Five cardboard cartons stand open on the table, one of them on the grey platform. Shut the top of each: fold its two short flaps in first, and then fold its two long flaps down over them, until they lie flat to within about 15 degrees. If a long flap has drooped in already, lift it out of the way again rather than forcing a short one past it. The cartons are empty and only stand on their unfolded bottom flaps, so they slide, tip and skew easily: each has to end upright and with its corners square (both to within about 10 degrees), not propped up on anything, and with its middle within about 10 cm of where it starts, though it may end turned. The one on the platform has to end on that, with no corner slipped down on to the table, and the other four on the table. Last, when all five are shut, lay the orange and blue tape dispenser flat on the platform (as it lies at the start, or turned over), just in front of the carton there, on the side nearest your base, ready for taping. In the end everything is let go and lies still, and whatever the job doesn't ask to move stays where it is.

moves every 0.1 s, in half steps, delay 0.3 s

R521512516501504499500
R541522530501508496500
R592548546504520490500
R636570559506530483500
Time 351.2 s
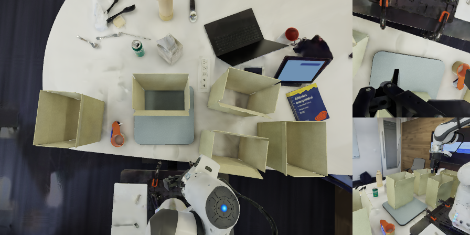C587 R515665206483598489404481479088e513572097

R661584565506538480500
R666588563504540479500
R670592567501540479500
R674590575501540476500
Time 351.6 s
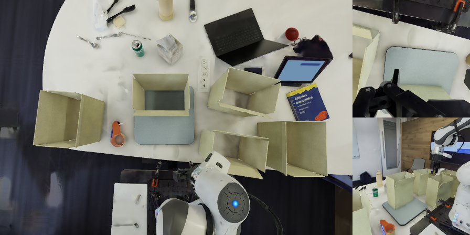C587 R529672213487599496401487490088e512568105

R637568558500532480500
R598550538497522486500
R557526522496514490500
R533508515499508493500
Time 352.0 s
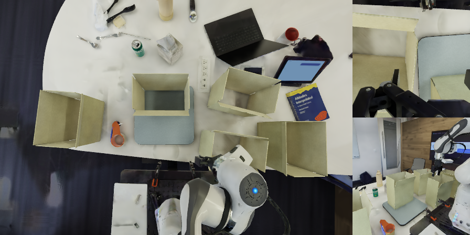C587 R551684221496600501401495510088e513562121

R523498511500504494500
R520496508500502494500
R518496507
R518496507
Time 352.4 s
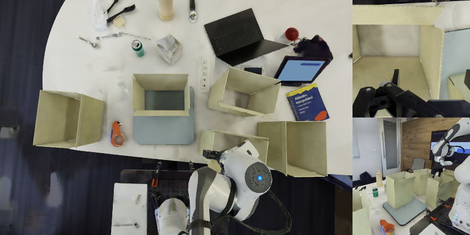C587 R556688223498600499401498514088e515560131

R514498506
R510500504
R506502503
R503502500
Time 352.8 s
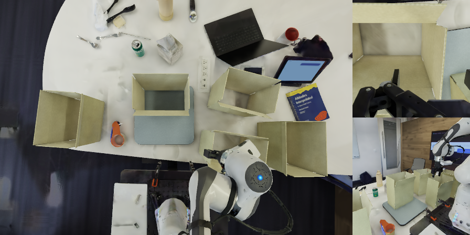C587 R557687224499600500401500515088e515560132

hold
hold
hold
hold
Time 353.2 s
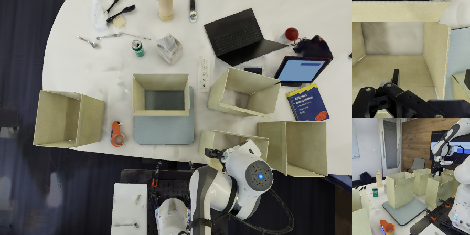C587 R558688224500600499401500515088e515560133

R487530518503498508500
R477560537504496518500
R501598527504496533500
R534624511504496541500
R596604500500496517500
R641574497497496489500
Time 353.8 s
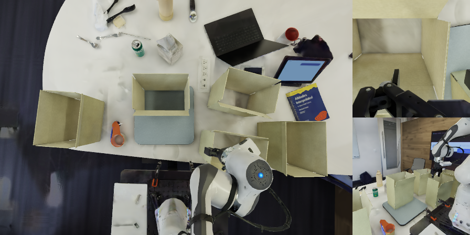C587 R556693227493600502401493515088e517560139

R633576500494496472500
R605590503496494467500
R602536494494494472500
R609474487493494479500
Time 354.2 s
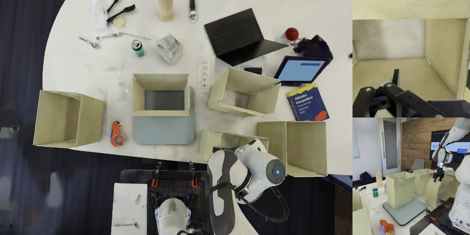C587 R573706225491600502402491516088e522562157

R616390488496496479500
R610328491499500479500
R624360486501502482500
R641414480501502484500
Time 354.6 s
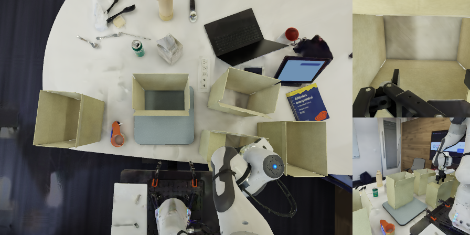C587 R590709223507600498401507512088e524564164

R578506473500502492500
R510580470
R426594495496498504500
R376582512499498507500
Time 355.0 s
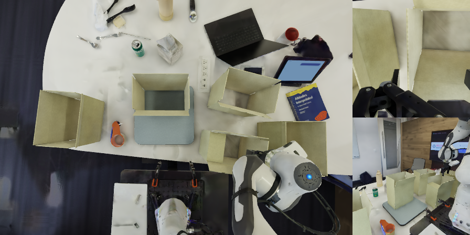C587 R611691221518598499403518515088e525563157

R361568523504500521500
R367558523509500531500
R412564517509500534500
R455574511507498533500
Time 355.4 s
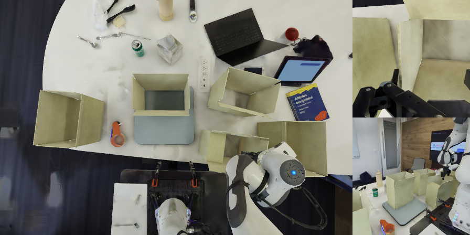C587 R597705221514599496402514513088e525565164

R486524503503498520500
R500468500503498508500
R480416460492498506500
R456382414483498509500
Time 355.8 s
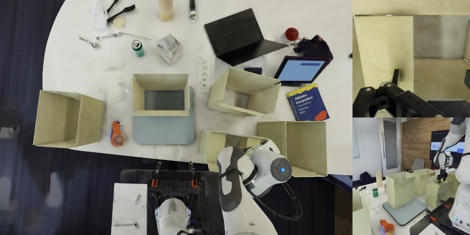C587 R590713222502600500401502515088e524565166

R436364360469502511500
R423360328460504514500
R429414319466504514500
R439472326476502510500
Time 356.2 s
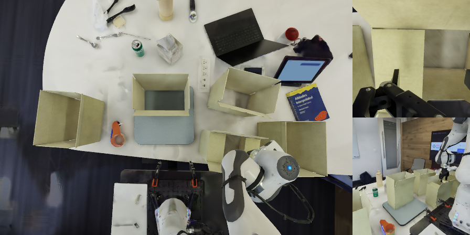C587 R591702213503599486401505512088e524563157

R463540415489500509500
R480584503499500507500
R490560569
R493526598
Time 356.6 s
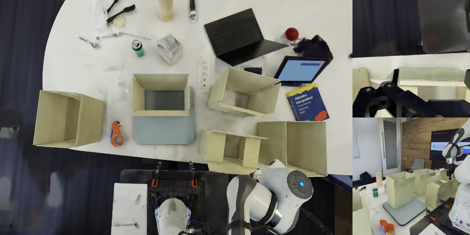C587 R586694188498596471401502514088e522561140

R500516605500496503500
R506516607506496503500
R506536596517498503500
R504554586524498501500
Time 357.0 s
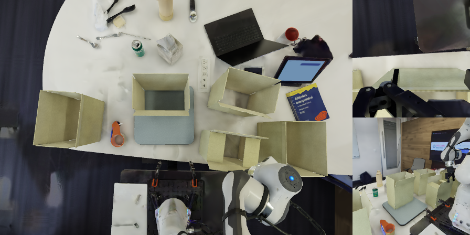C587 R585699198498596472401502514088e523561147

R503570574541498501500
R500578565555496498500
R499560555540496500500
R499536544517498500500
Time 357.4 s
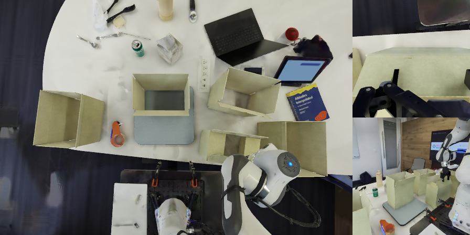C587 R587705213500599484401502515088e524563159

R487468575516498499500
R475410613525498500500
R471358643554498497500
R464322656576500497500
